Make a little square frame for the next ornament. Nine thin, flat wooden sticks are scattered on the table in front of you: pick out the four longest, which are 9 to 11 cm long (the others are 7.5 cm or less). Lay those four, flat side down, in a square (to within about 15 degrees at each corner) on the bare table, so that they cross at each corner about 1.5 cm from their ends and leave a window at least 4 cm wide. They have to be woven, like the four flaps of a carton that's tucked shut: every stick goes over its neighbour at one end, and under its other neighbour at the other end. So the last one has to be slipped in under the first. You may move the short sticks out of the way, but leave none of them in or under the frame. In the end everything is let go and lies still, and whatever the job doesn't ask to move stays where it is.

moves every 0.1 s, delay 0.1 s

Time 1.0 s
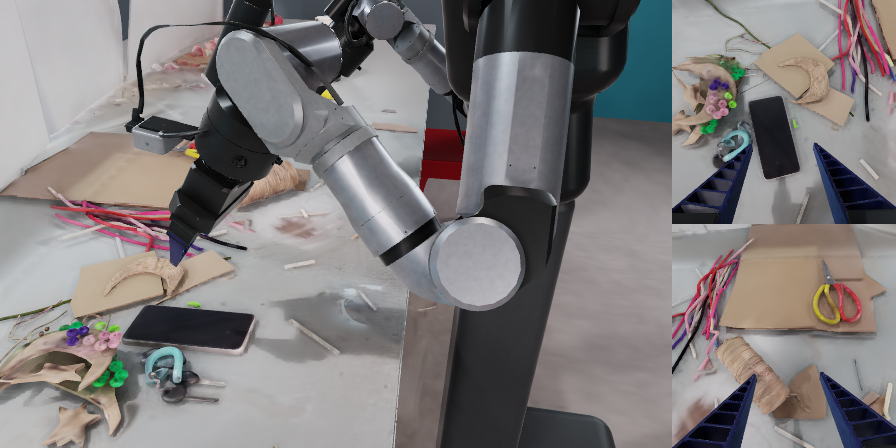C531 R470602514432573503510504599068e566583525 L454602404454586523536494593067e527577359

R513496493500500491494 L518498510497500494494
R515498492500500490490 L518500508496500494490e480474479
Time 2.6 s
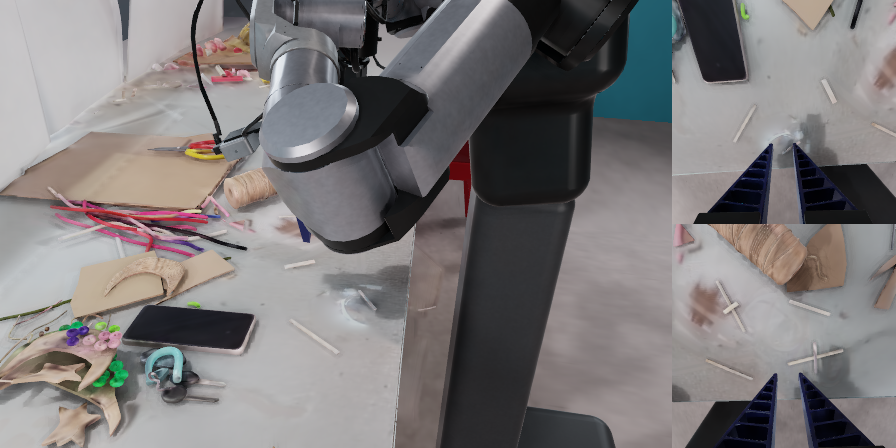C531 R506606501493600501519501598023e534549555 L490606418496600503521498598022e496551355

R507502497500500496500e493482506 L505502502499500498500
R504501500500500498500 L506501501499500498500
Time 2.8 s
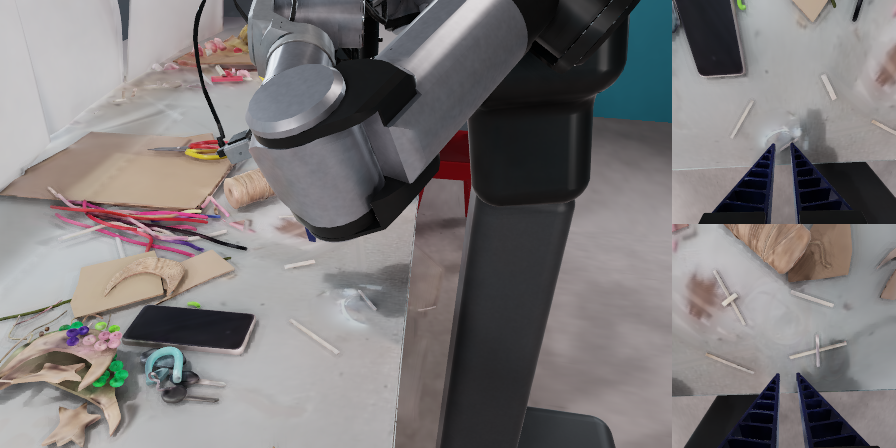C531 R507607500495600500519501598020e533548556 L491607418497600502521499598019e495549355

R506501499500501498500 L505501501
R506502499500501497500e495487503 L506502502499500498500e491484500
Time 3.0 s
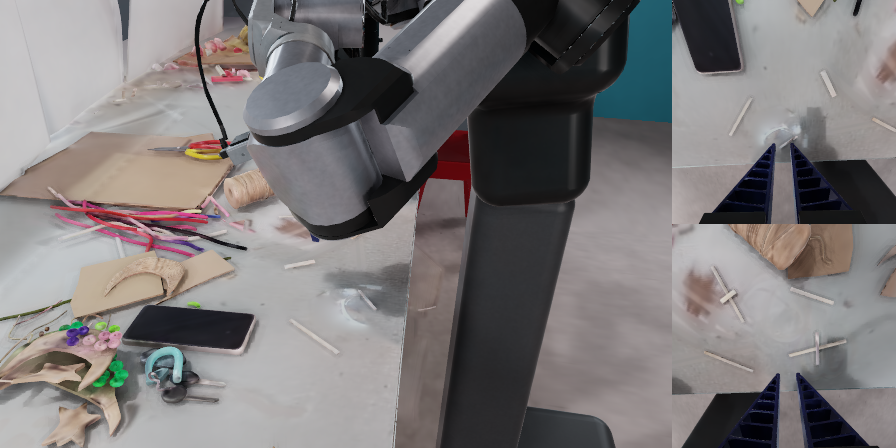C531 R508607499497600500519500598020e532546556 L492607418498600501520499598019e494548356

R506502498500500497500e493482504 L506502502499500498500e489479499
R503501501
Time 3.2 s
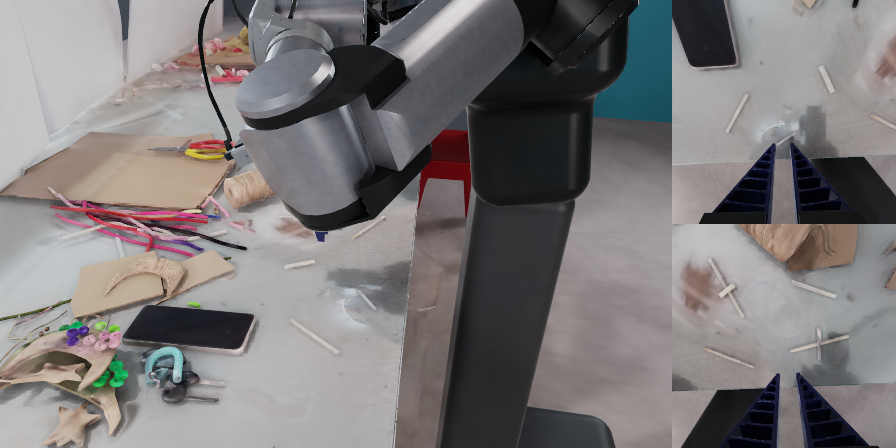C531 R510607499499600500519500598020e531544557 L494607419499600501520499598019e493546356

hold
Re498495501
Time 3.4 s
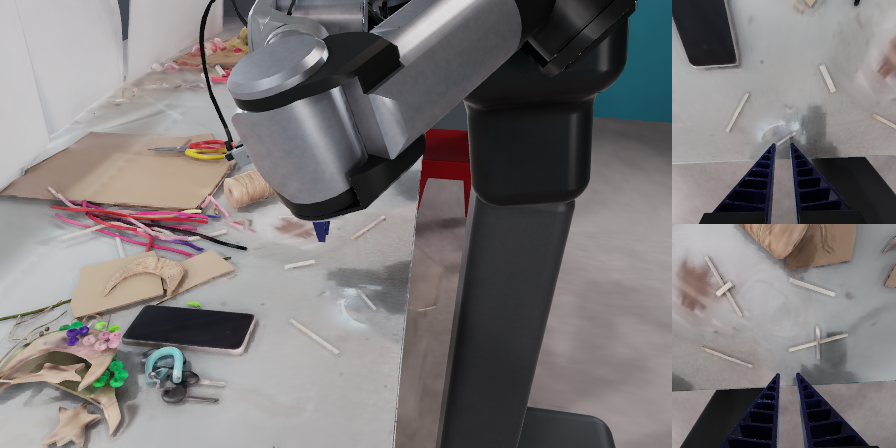C531 R510608499500600500520500598020e531542557 L494608419499600500520500598019e492544356

Re498495501
hold
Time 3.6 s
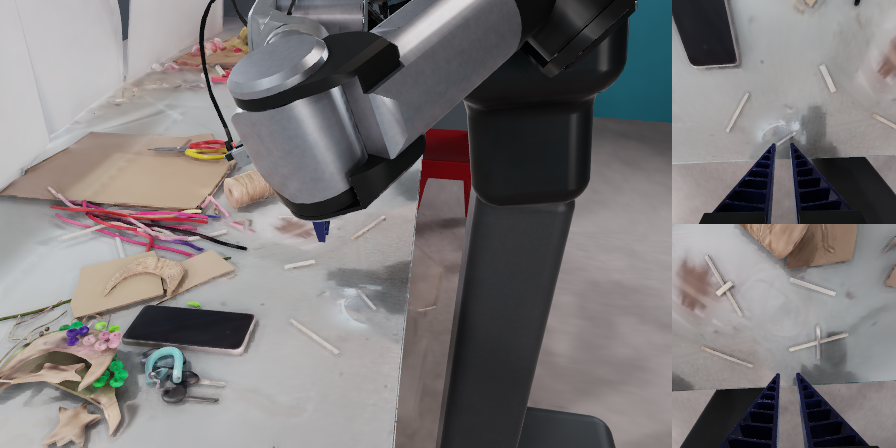C531 R510608499500600500520500598020e530541557 L494608419500600500520500598019e492544356

hold
hold
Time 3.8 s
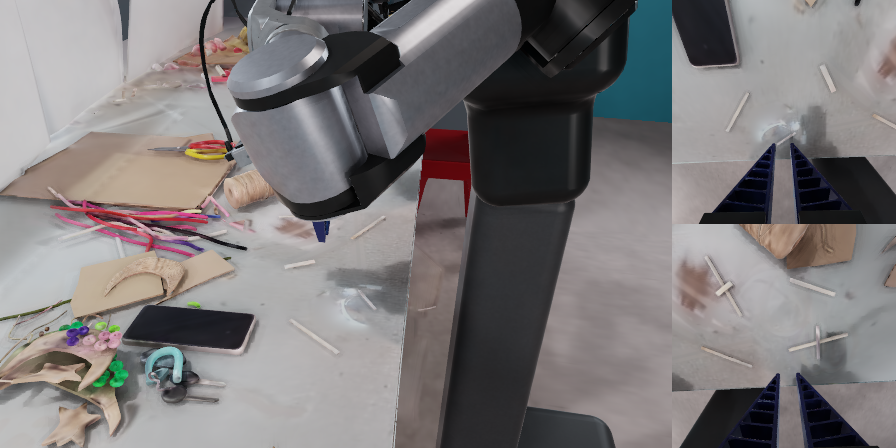C531 R510608499500600500520500598020e530541557 L494608419500600500520500598019e492544356

R490507492500504499500 L499510489500502499500
R480515483500509499500 L498519478500505499500
R485512487500507500500 L500515482499503499500
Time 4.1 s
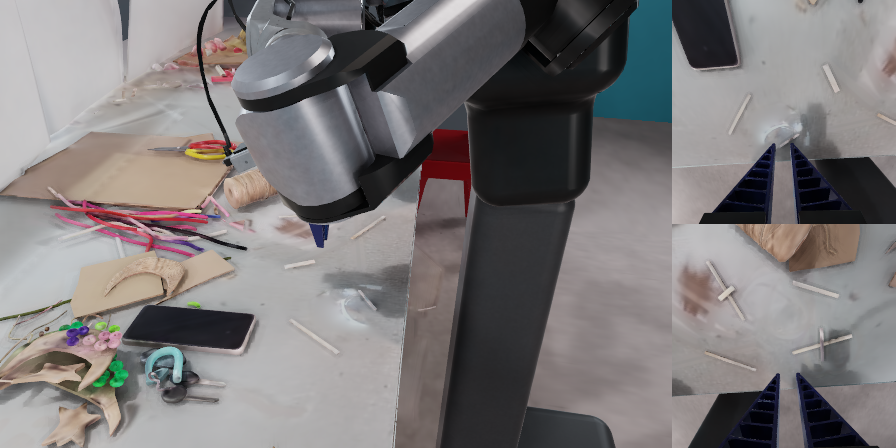C531 R507610496500600500524500597020e528542555 L493610416500600501523499597019e494544353

R486512488500507500500e485494491 L501513486500504500500e505486487
R480516482500511500500e480495486 L498516484500508500500e507484485
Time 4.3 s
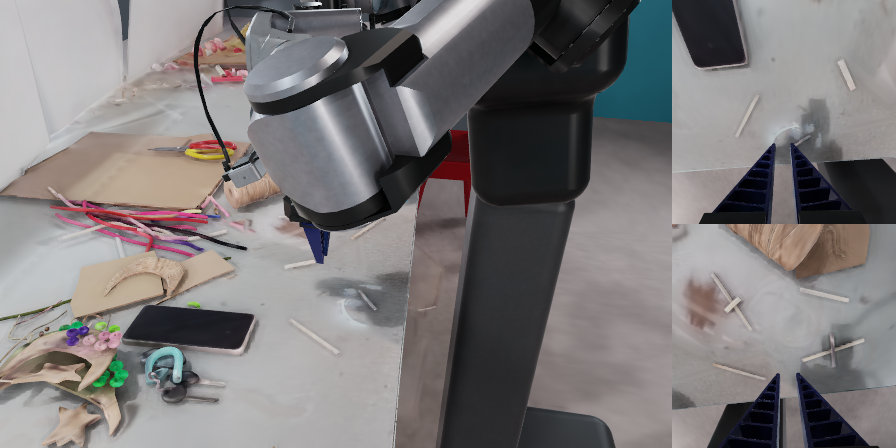C531 R504612494500600500529500596020e525544552 L493613413501600501525499597019e496542350

R483513487501508500500 L499512485499506500500
R486512488500509500500 L499511487500505500500
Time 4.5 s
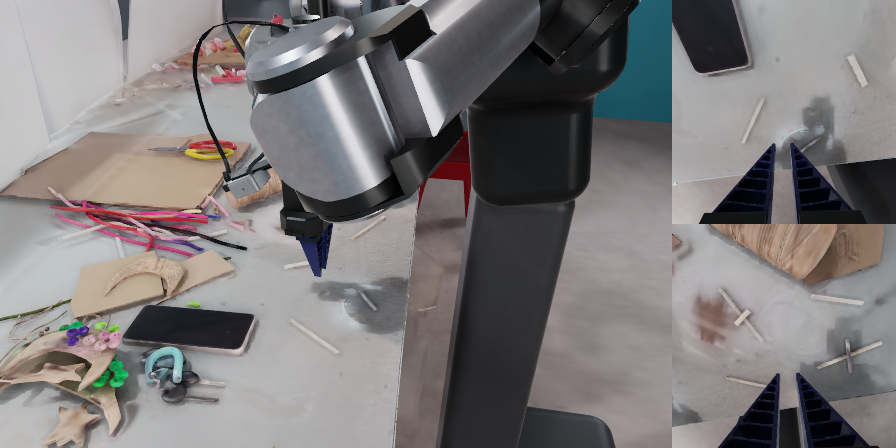C531 R500615490500600500536500593020e522543550 L493616409500600500531499595019e497539347

R483514485500513500500 L499513486500508500500
R484514485500514500500e488503486 L500513485499509500500
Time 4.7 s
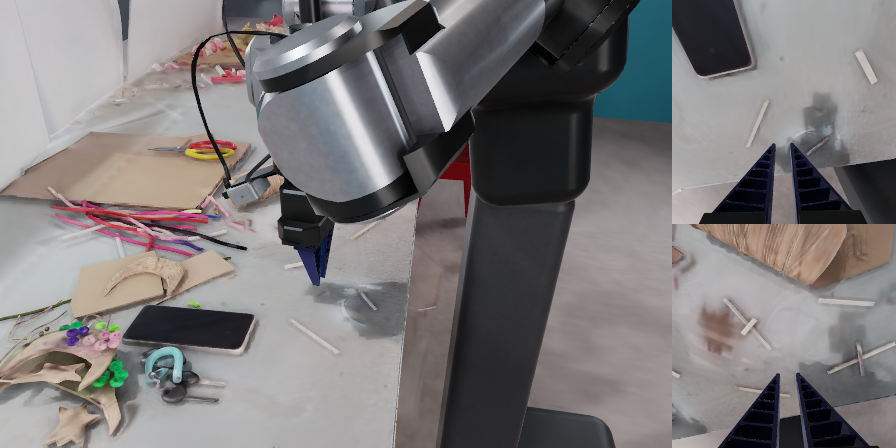C531 R497618488500600500544500590020e520545547 L492618407500600501536499593019e499538345

R486512488500513500500e490500488 L500511488500509500500
R488510491500513500500 L499509490500509500500
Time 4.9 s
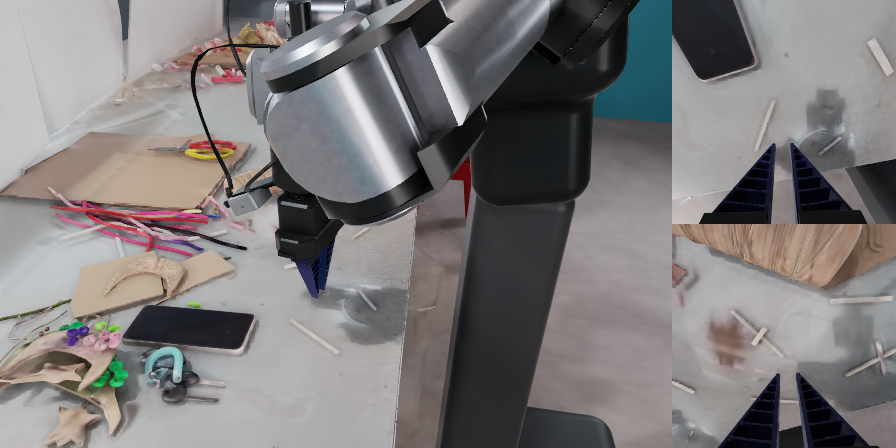C531 R494620485500600500553500585020e518546544 L492621404500600501542499591019e500538343

R490509491500514500500 L499508490499509500500
R492507493500514500500 L500507492500509500500
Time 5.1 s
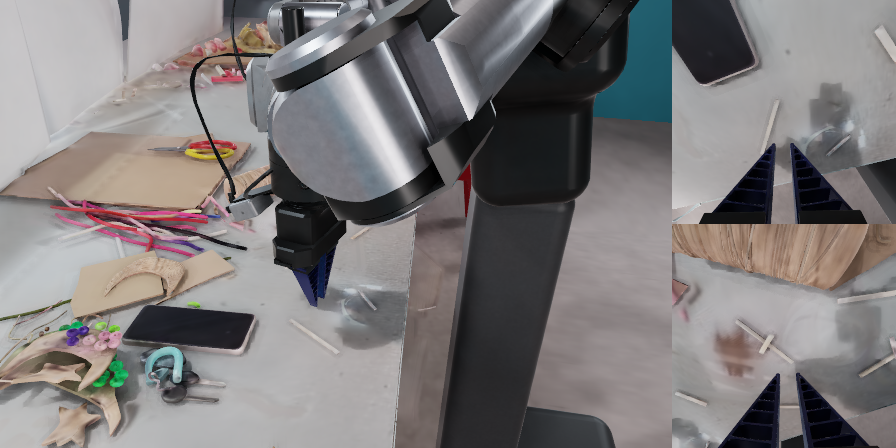C531 R492622483500600500562500579020e517547542 L492623402500600500548500588019e502537342

R493506493500513500500 L500506494500509500500
R494505494500514500500 L500505494500509500500
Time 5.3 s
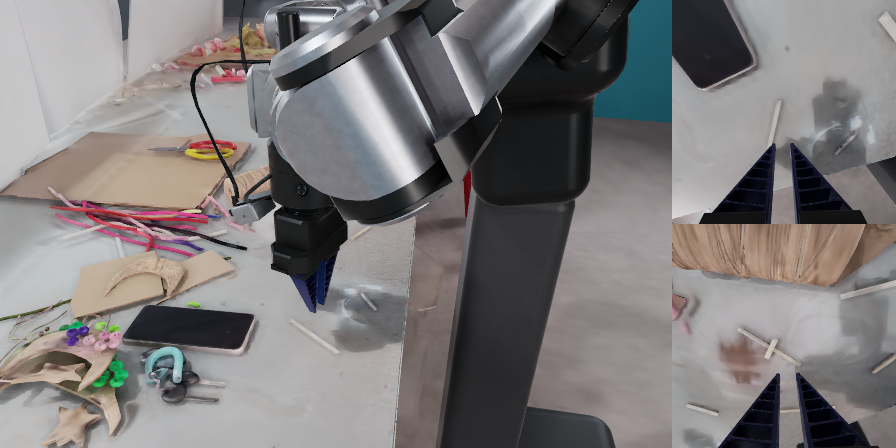C531 R490624481500600500570500572020e516548541 L492624401500600500554499584019e502536341

R495504495500514500500 L500505495500509500500
R495504496500513500500 L499505494499509500500
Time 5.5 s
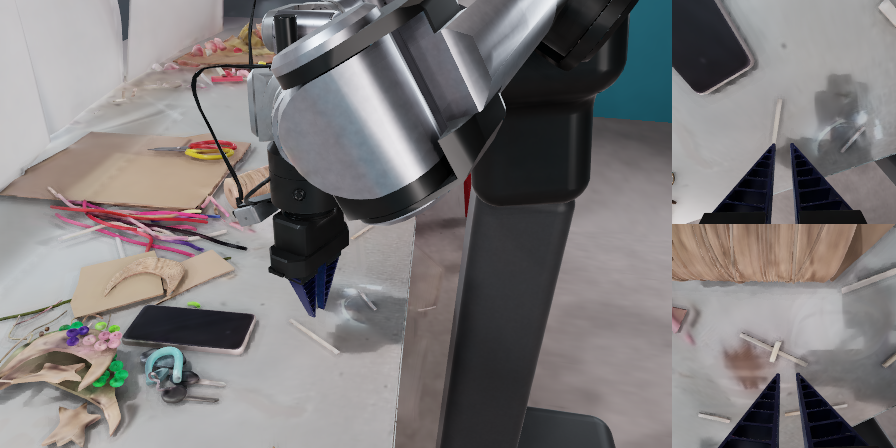C531 R489625480500600500577500564020e516549540 L492625400500600501560499580019e503536341

R496504496500513500500e498499497 L499504495500508500500
R497502497500508500500e497497499 L499503497500505500500
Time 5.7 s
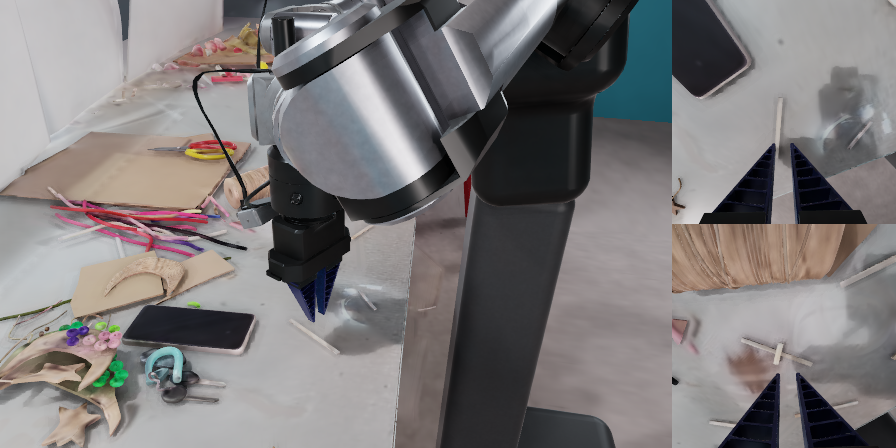C531 R488625479500600500583500556020e516550539 L492626399501600500565499576019e503536341

R497502498500507500500 L500503497500504500500
R496503497500511500500 L500503497500506500500
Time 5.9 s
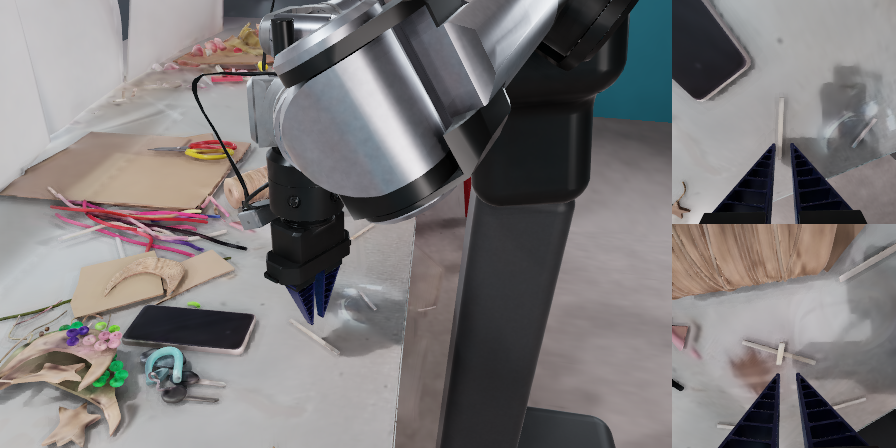C531 R488626479500600500586500551020e515549539 L492626398501600500568499574019e503535340

R497502497500508500500 L500502497500505500500
R498502497500508500500
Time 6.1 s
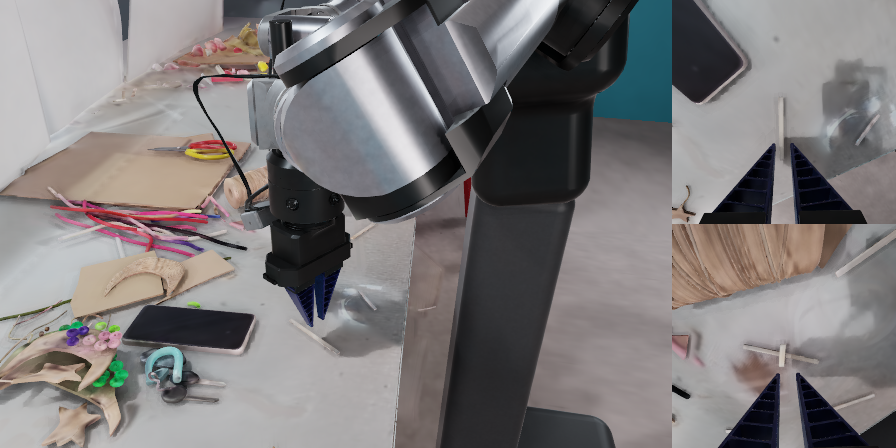C531 R487626478500600500590499544020e515550538 L492627398501600501571499571019e503535340

R497503497500510500500
R498502498499506500500
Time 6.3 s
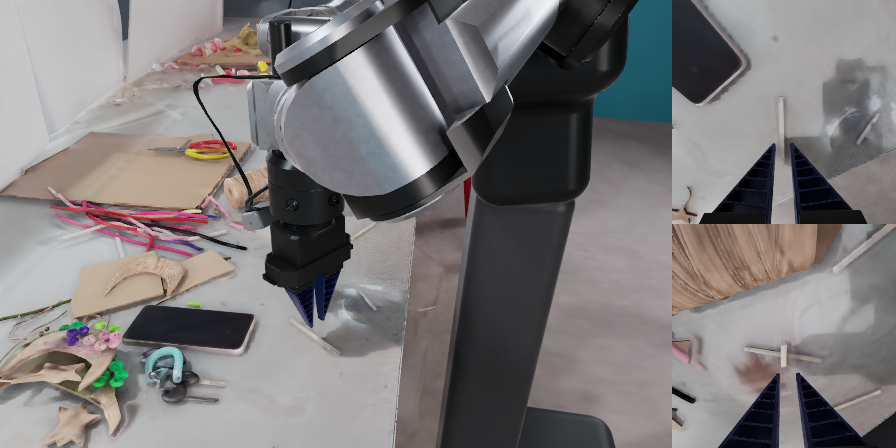C531 R487627478500600501592499538020e515550538 L492627398501600501571499570019e503535340

hold
hold
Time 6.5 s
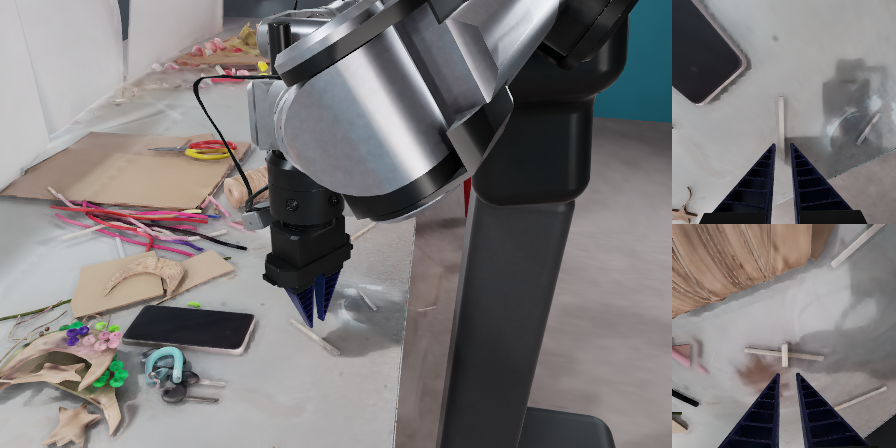C531 R486627478501600500594500535020e516551538 L492627397501600501571499570019e504535340

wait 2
R499505499 L500506500
R498510498 L499512499
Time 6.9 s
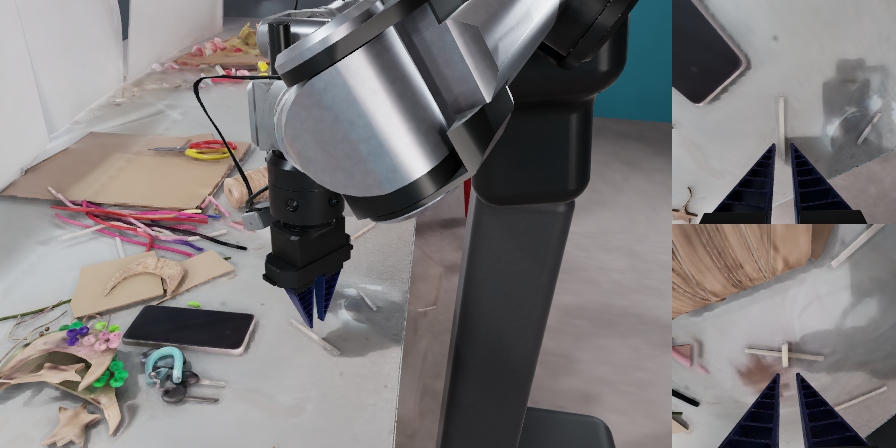C531 R486627478500600500594500535020e516551538 L491627397500600500571499570019e504535340

R500511498 L501512500
R501509499 L501509500
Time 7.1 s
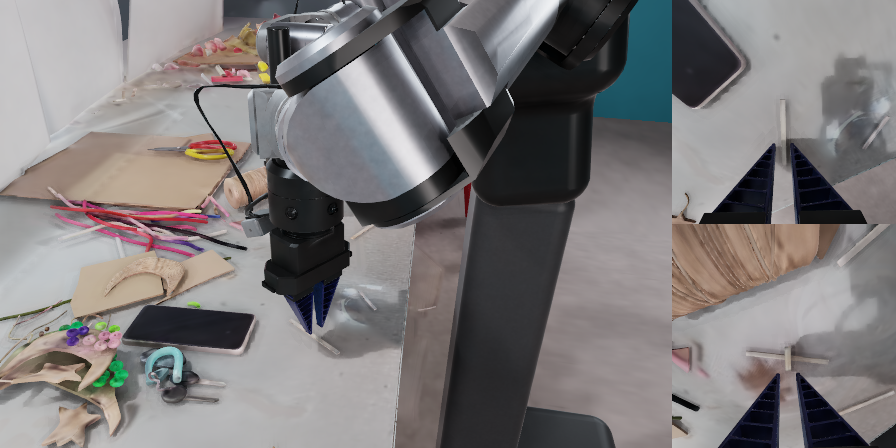C531 R486629477500600500594500535020e516552537 L491630397500600500572499570019e504537340

R501507500 L501506501
R501506500 L500505501
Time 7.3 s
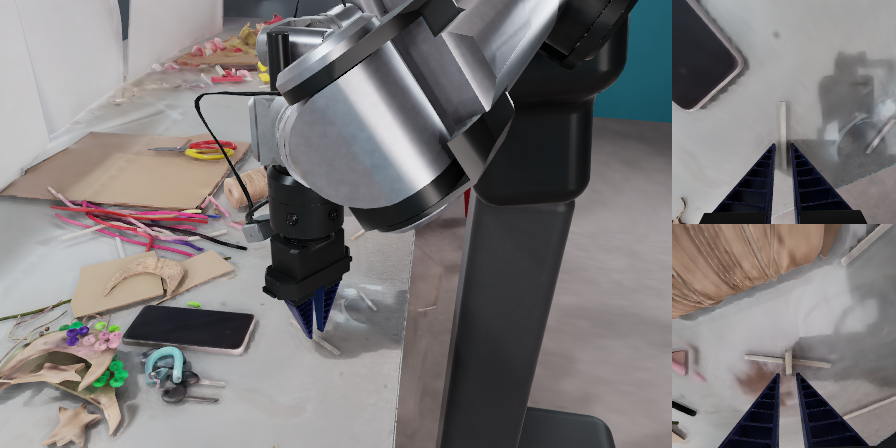C531 R486631477500600500594500534020e516553537 L491632397500600500571499570019e504538340

R501504499500499500481 L500503501500500500481
R501502499500499500481 L500501501500499500481
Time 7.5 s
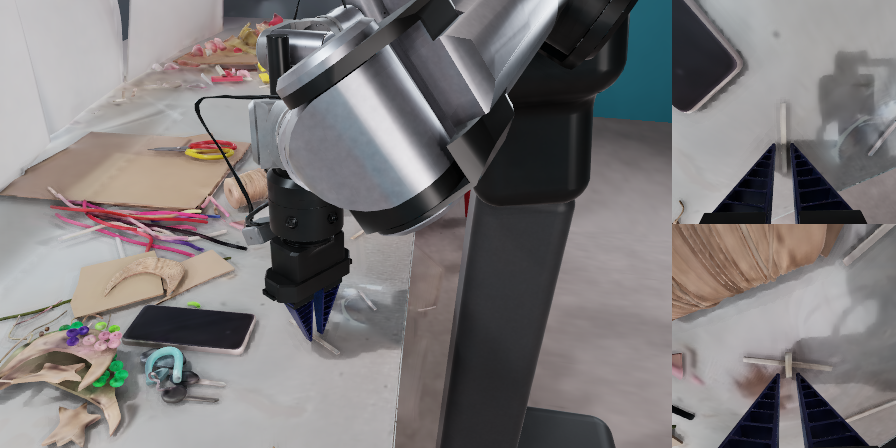C531 R485632477500600500594500535013e516553537 L491632397500600500571499570012e504538341

R501501499500500500494 L501500501500499500494
hold
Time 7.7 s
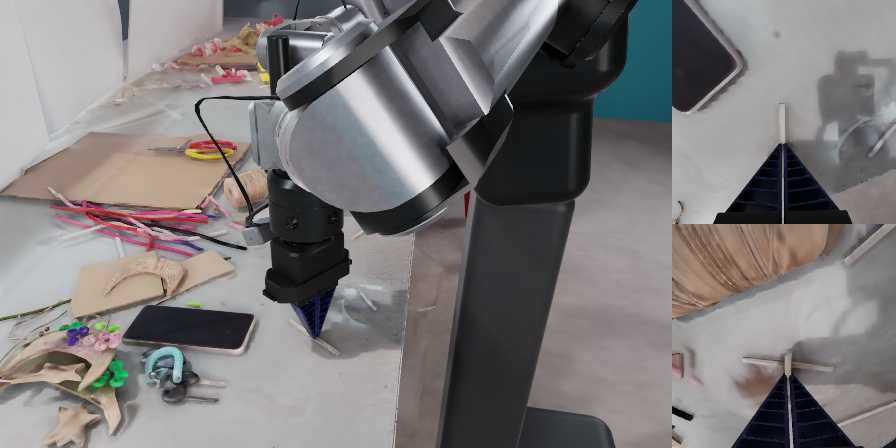C531 R485632477500600500594500535005e516553537 L491633397500600500571500570004e504538341

R501496499 L500496500
R501492499 L500492501
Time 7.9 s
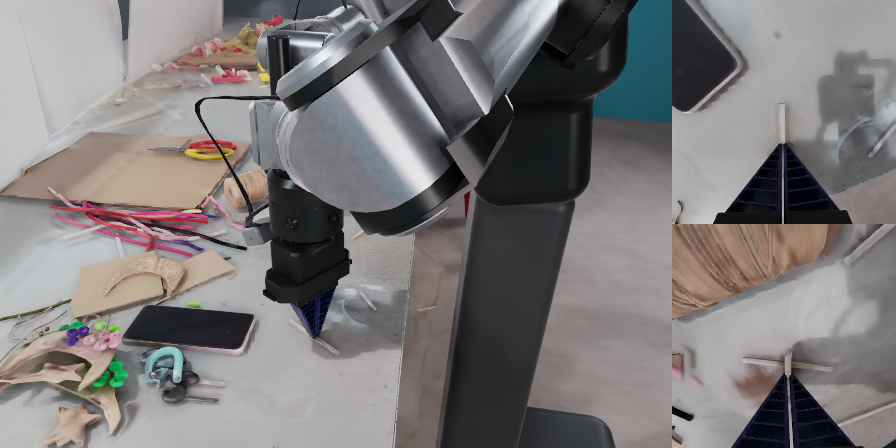C531 R486632477500600500594500535005e516553537 L491632397500600500571499571004e504538341

R499485499 L499484501
R499480501 L500479501
